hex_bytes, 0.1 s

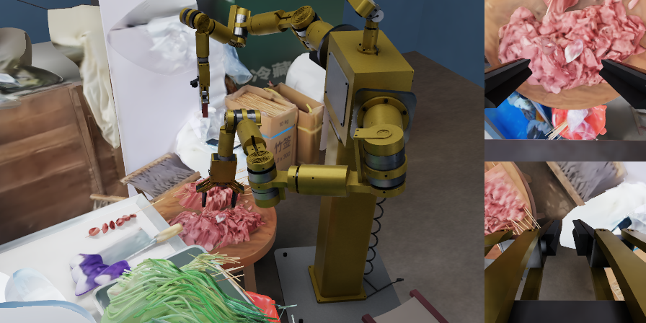R -150 1132 2006, -1 100 -2, -16 2 99, 19. L -84 1251 1550, -12 99 9, 99 11 11, 90. Camera 1369, 0 56 83, 100 0 0

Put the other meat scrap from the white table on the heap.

800800800800800800CBB5EC6CD6D57F977D77D003
